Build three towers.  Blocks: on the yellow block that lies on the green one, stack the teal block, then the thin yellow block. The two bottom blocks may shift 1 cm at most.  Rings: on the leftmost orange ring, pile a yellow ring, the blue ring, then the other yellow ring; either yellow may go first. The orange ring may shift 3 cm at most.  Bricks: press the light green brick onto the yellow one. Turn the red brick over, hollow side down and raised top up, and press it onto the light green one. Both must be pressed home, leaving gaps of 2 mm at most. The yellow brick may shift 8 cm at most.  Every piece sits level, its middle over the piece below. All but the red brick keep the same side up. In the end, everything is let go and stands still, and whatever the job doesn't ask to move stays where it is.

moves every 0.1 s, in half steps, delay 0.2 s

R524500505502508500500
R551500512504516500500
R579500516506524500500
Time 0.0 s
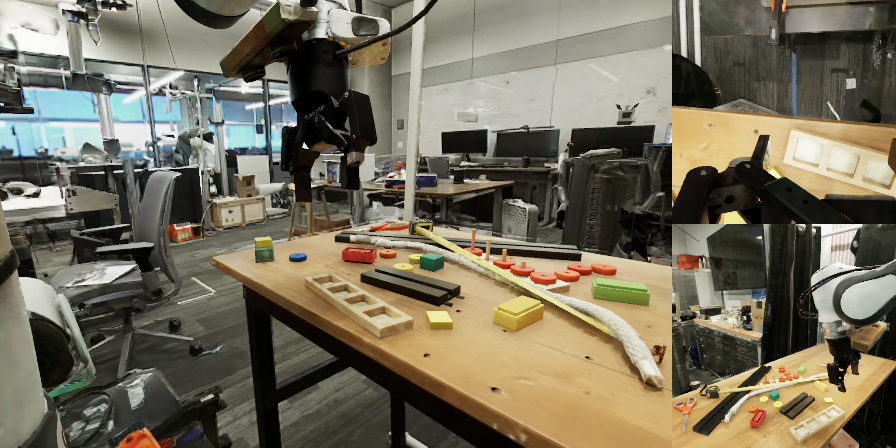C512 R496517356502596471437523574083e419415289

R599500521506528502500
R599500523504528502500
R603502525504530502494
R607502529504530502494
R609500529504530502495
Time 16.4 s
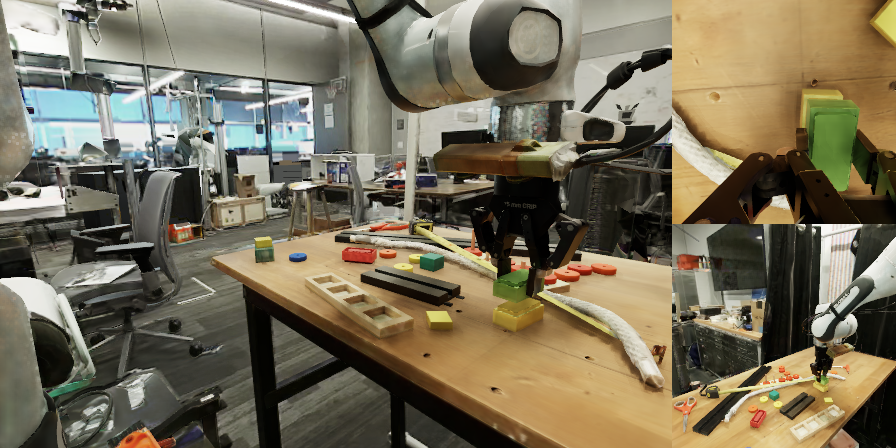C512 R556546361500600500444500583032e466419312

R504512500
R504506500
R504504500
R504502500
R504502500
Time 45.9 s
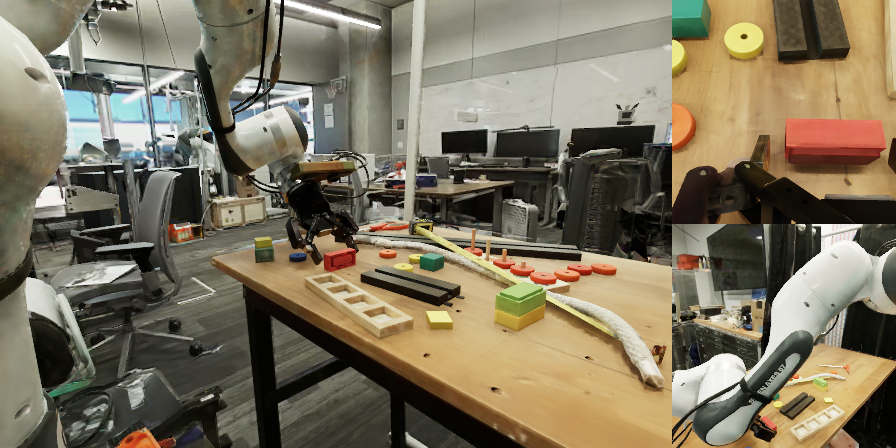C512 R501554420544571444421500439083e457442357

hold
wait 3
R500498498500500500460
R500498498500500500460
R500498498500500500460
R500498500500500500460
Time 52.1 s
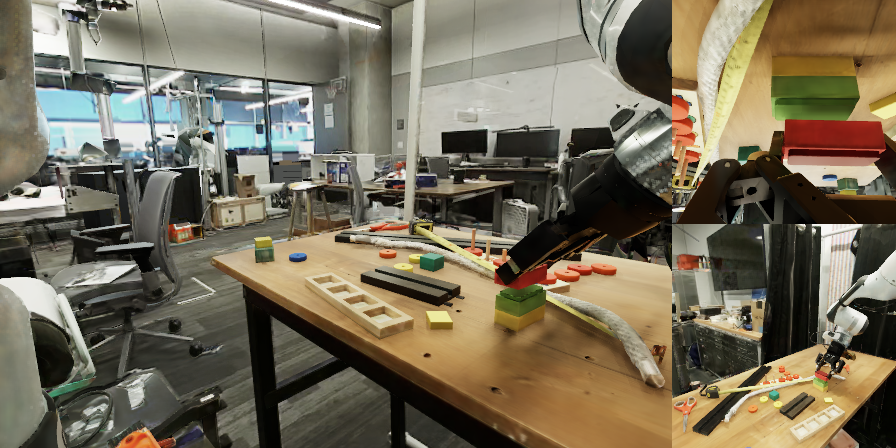C512 R555541361461573556417498445064e482427308

R508498508506498502490
R504502506
R500502504
R498498504
R498496502
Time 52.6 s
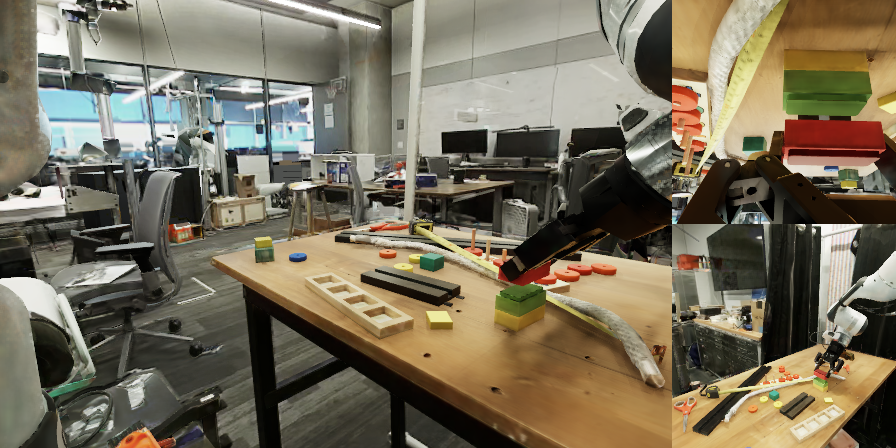C512 R557540362460570559417500444064e484429308

R498496500
R498498498
R498498498
R496498498
R496498498
R496498498
R496498498
R496498498
R496498498
R496498498
R496498498
R496498498
R496500498
R496500498
hold
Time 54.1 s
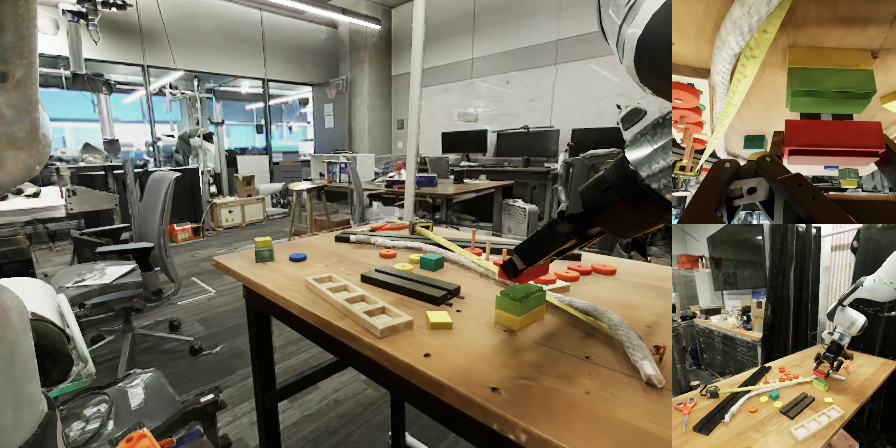C512 R557539363460570559417500444064e484429308

hold
R502508500
R502514500
R502520500
R504526502
R508530502498498498490
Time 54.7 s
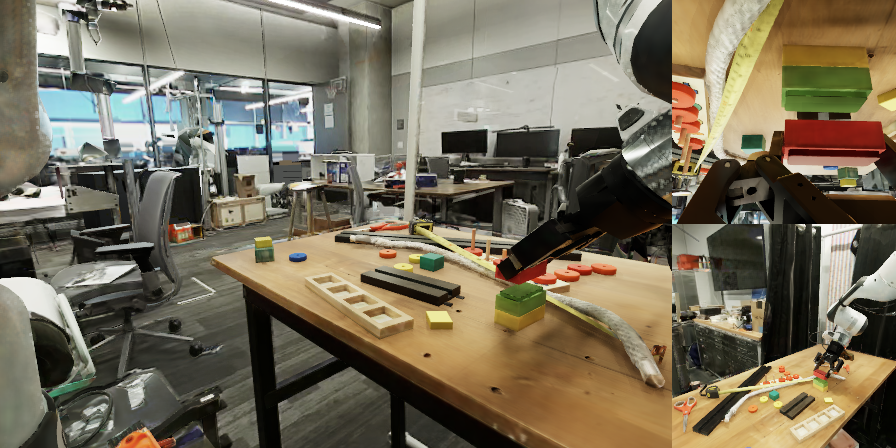C512 R556540363459570559417499444064e484428308

R510528502
R512526501
R514524501
R514522501
R514522501
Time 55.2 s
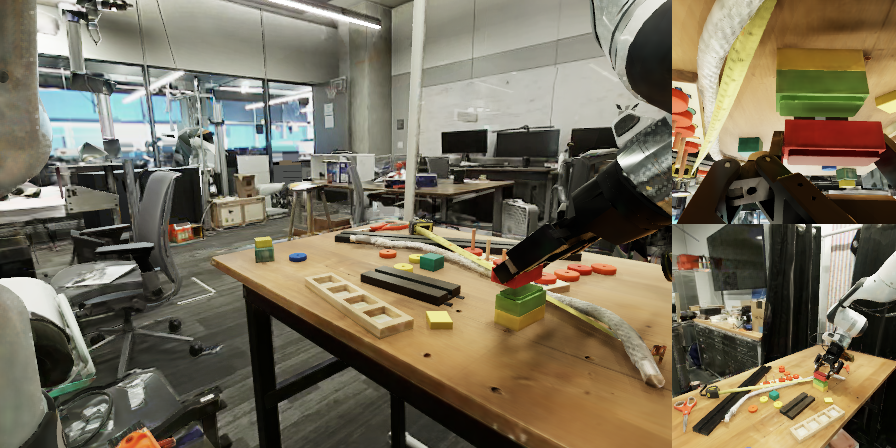C512 R555541363459570559417498444064e484429308

R512520501
R510516500
R510508500
R508504500
R506502500
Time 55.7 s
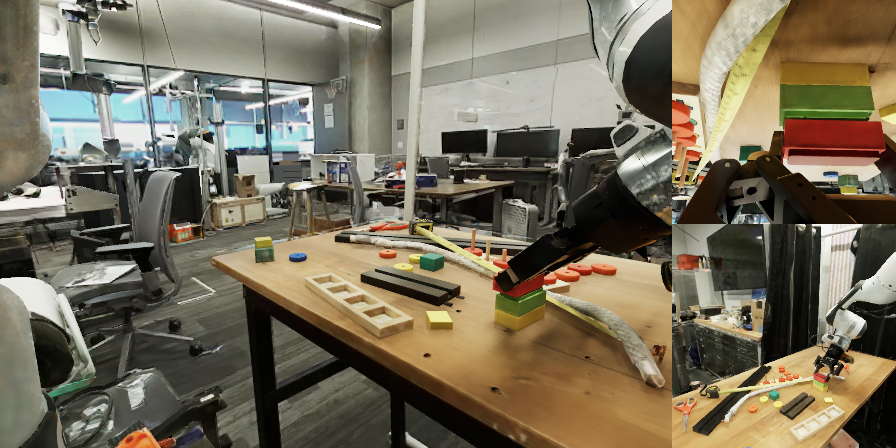C512 R556544363459571558417499444064e485430308

R506502500
R504502500
R504502500
R504502500
R504502500
R504502500
R504502500
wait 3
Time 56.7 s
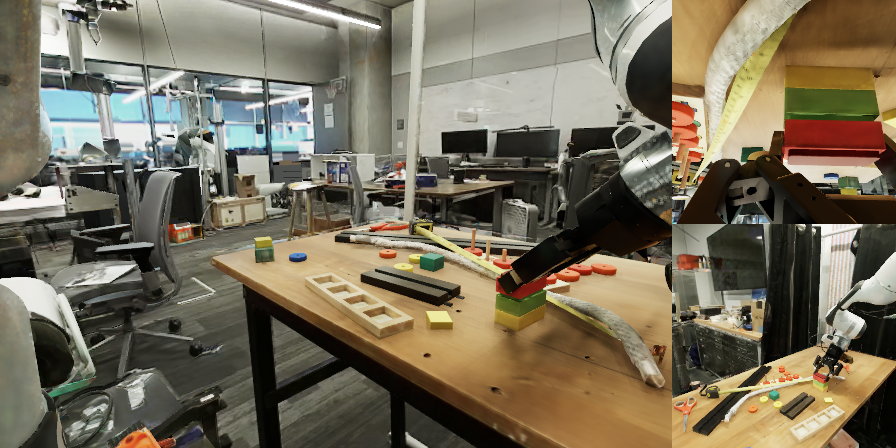C512 R557544363460571558418500443064e486430308

R498496500
R498492500
R498494500
R496494500
R496496500
R496496500
R496498500
R496500500
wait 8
R496496500
R494494500
R494494500
R494494500
R494496500
R494496500
R494498500
R494500500
R494500500
R494500500
R494500500
R494500500
R496500500
R496500500
R496500500
R496500500
R496508500
R498514500
R498522500
R498530500
R498538500
R498546500
R498554500
R500558500
R504560500
R504568500
R504574500
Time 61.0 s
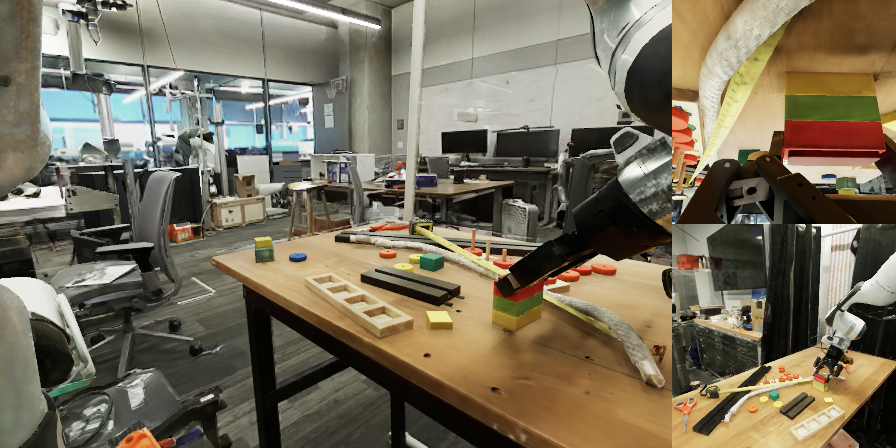C512 R556545363459570558418499443064e486431309

R504580500
R500500500
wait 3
R500500500500500500518
R500500500500500500519
R502500500500500500519
R504500498500500500512
R510496498
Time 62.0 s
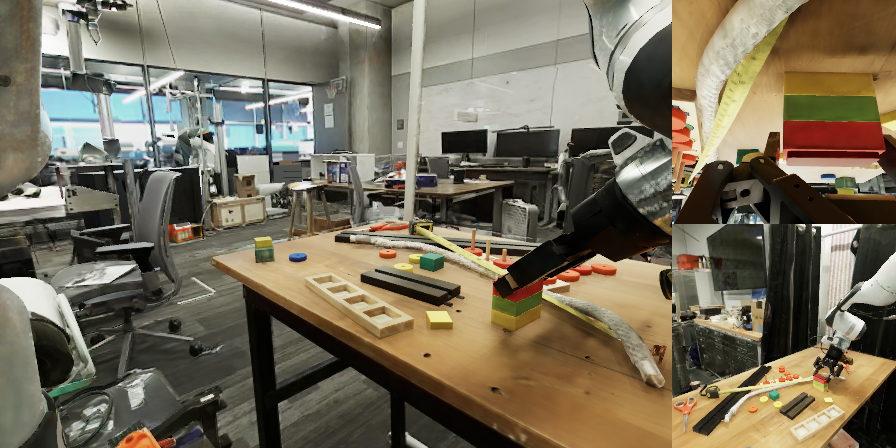C512 R555546363458570558418499442074e486431309

R512496497
R512496497
R512496497
R510496500
R506498502
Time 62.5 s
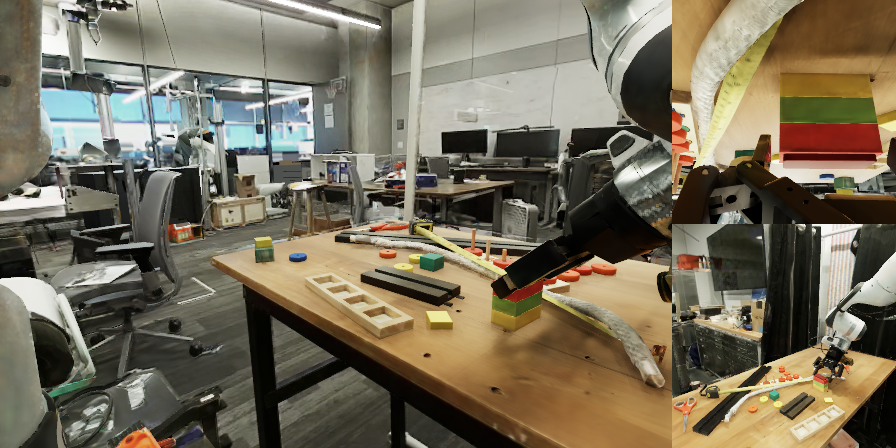C512 R555546363458570558418498442082e486431308

hold
hold
R500476502498502500500
R500450502498504498500
R487440523490516494500
R472438543481528489500
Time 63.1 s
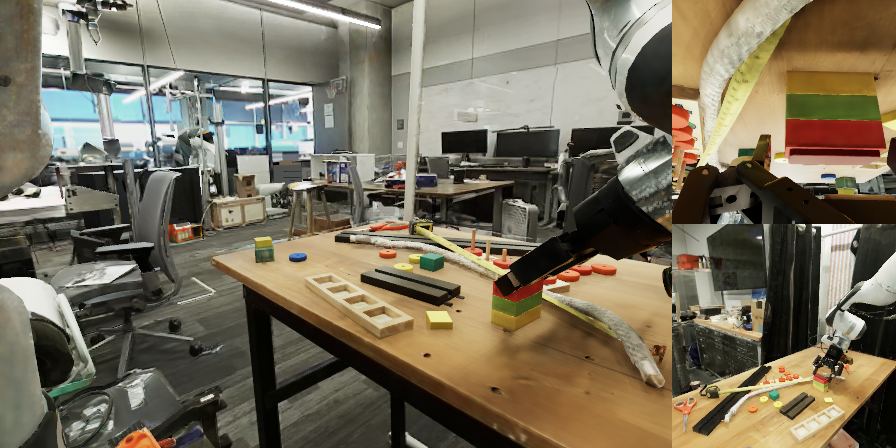C512 R556545363459571558418499443082e485430308

R455454562473536485495
R435468575469540485495
R426482578469542487489
R425492572467544488493
R429498563467544490486
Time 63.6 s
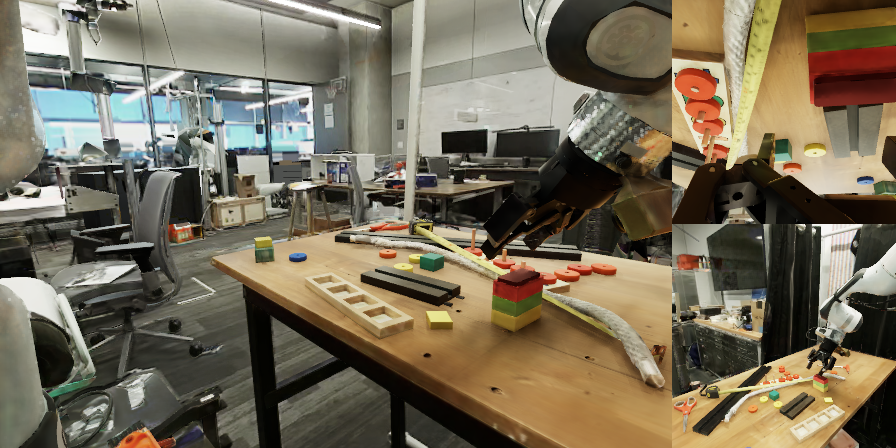C512 R555537374474580554410499457076e474423310

R433500559468544492492
R437500557468544494486
R441502557468544494493
R443504559466544496494
R443506561468544498500
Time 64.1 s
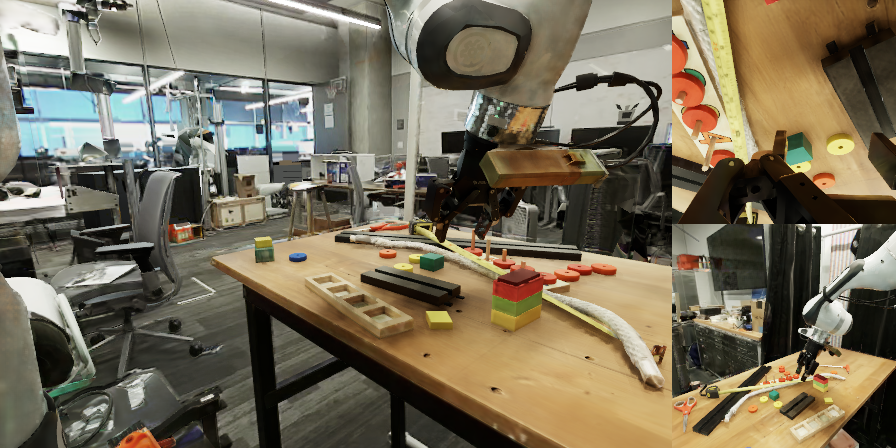C512 R545536389491591540402499482057e462418313

R447514563468546500500
R451522562468546500500
R470520543478534501500
R478530541480530503500
R486538535482528505500
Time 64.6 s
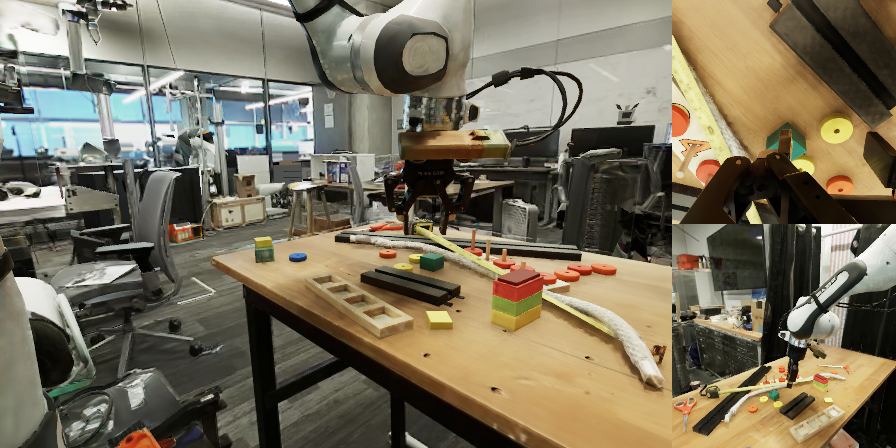C512 R535537402502598520400500508054e458418317

R486542533480528507500
R487536527484520507500
R489534521484518507500
R491532512484516507500
R492530508484516507500
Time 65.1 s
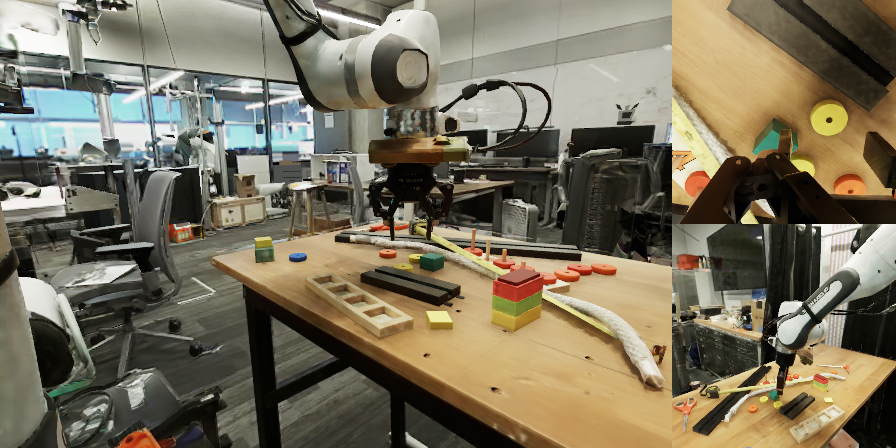C512 R531541409504599511403501523054e461420322

R492528508486514507500
R494528506486512507500
R494526504486512507500
R494526504486512507500
R494524504488510505500
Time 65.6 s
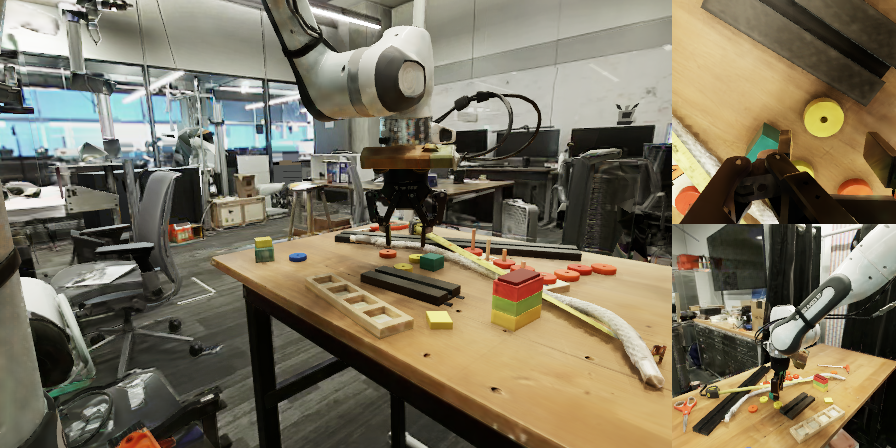C512 R530545412502600506405500530054e463422326

R496520502490508504500
R496516498490506504500
R498512494492504502500
R498508492492502502500
R498508492492502502500
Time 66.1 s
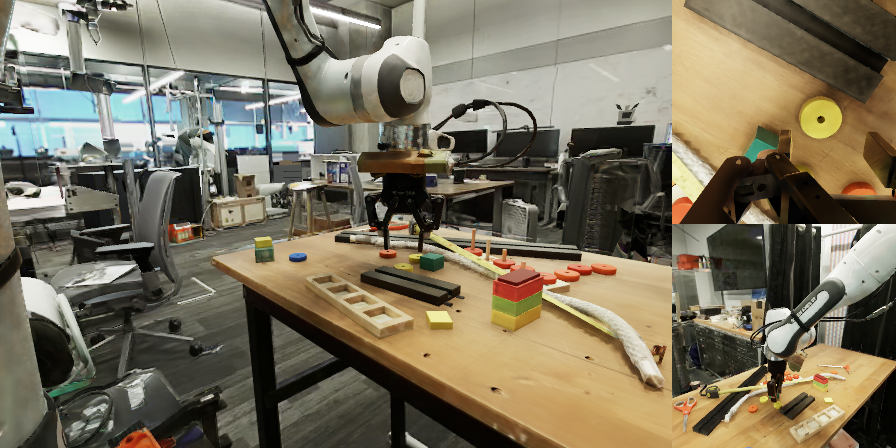C512 R529547413501600503406500534054e465424329

R496508492494502502500
R496506494
R498506498
hold
hold
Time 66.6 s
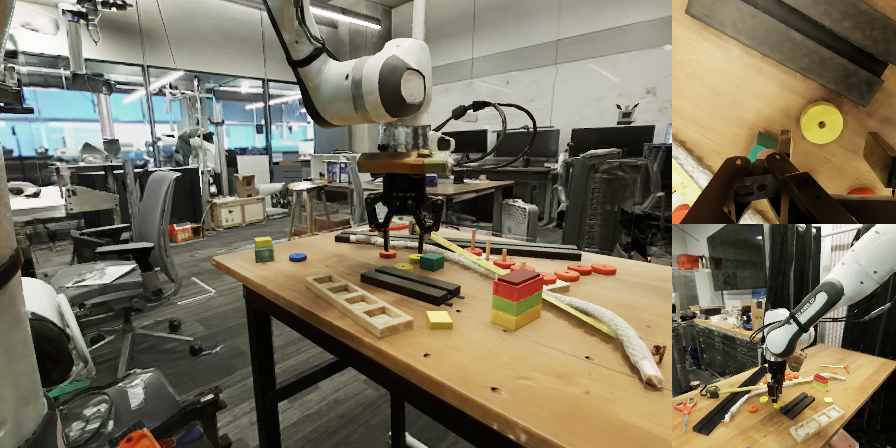C512 R529548413500600500406500535054e465424330

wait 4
R500504500
R500510500
R500516500
R500516500
R502518502
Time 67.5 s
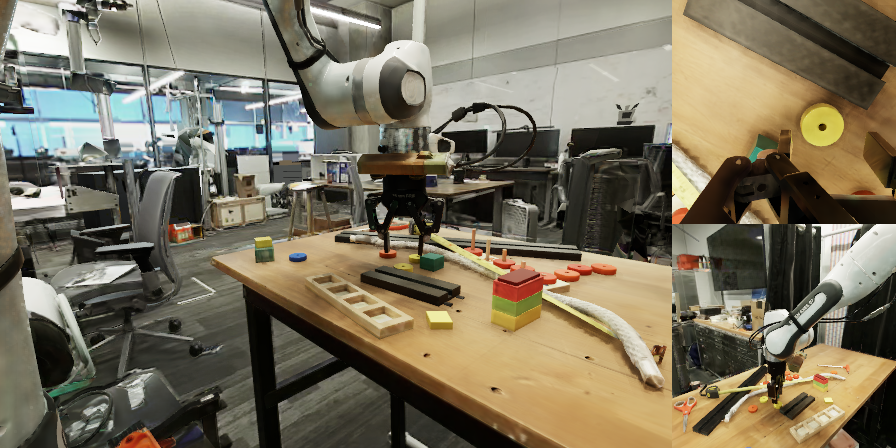C512 R529549412500600500406500535054e465425330

R502520502
R504522504
R504522504
R506524506
R506524506
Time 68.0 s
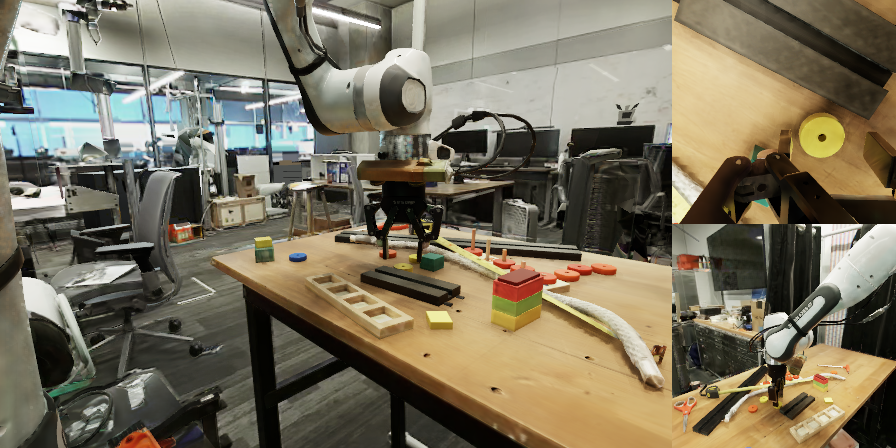C512 R528552412498600498406499535054e466426331

R506524506
R506520504
R506514504
R504508504
R504504504
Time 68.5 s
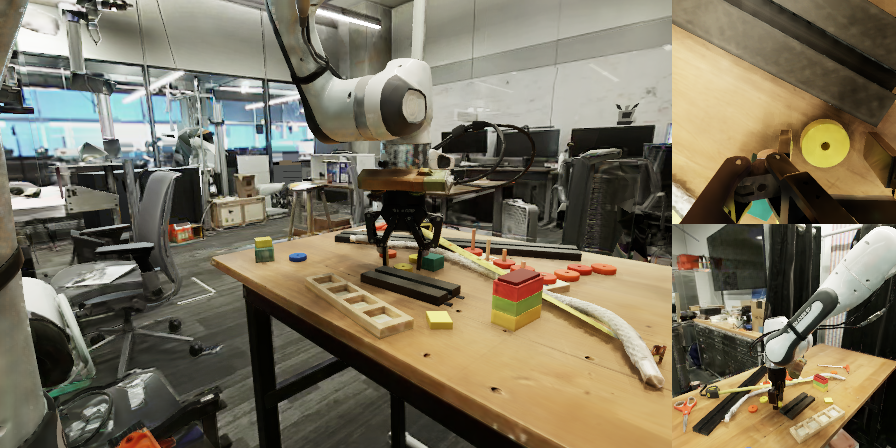C512 R528555412498600498406499535054e467427332

R504502504
R502502502
R500504498
R498504496
R498502496
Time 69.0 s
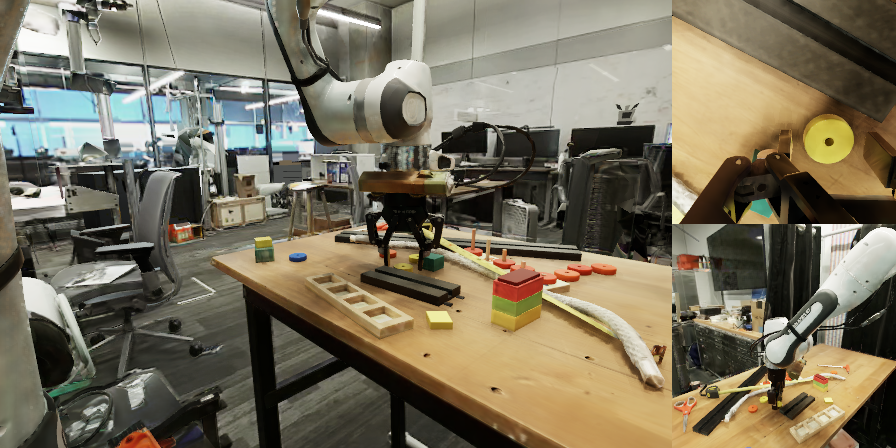C512 R529556413499600500406499535054e468427333

hold
hold
R500496498
R500496498
R500496498
R500496498
R500496498
R500496498
R500496498
R500496498
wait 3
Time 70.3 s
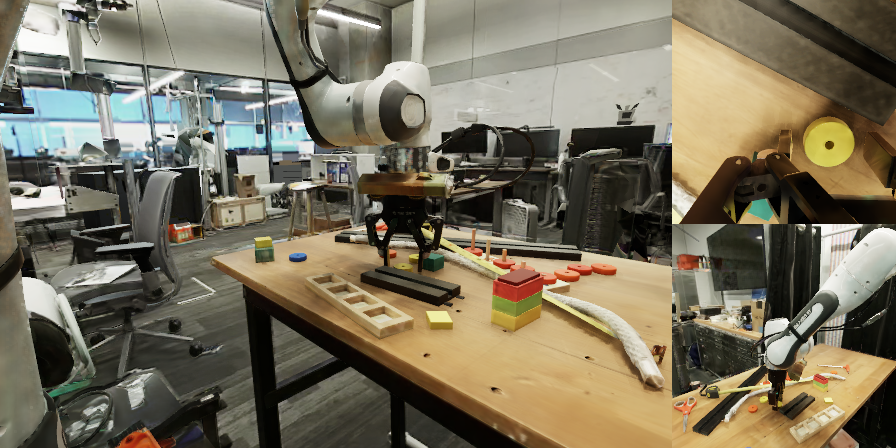C512 R529556413500600500406500535054e468427333

hold
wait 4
R498500500498500502460
R498500500498500502460
R498500500498500502460
R498500500498500502460
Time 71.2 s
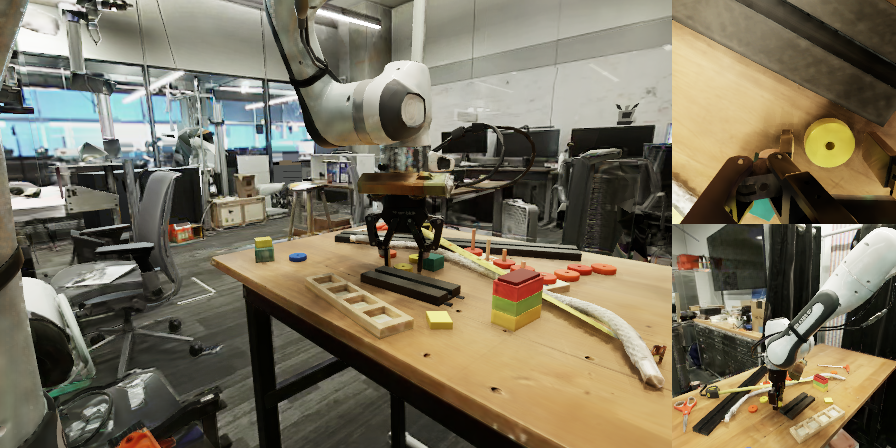C512 R529556412500600500406500535047e468427332

R500500500498500500465
R500500502498500500465
R500500502500500500465
hold
hold
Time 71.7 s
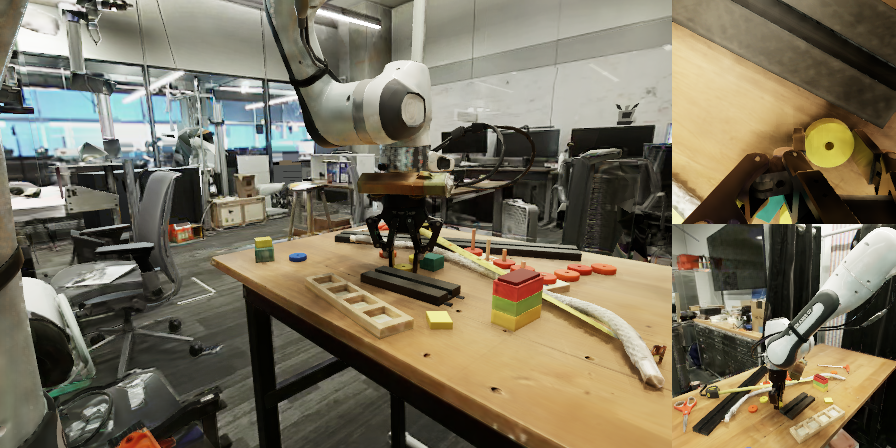C512 R529556412500600500406500535036e467427332

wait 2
R500474504500502500490
R500448504500504500490
R500410508500510500490
R499382512500516500490
R492380542502520500490
R485388571502522500490
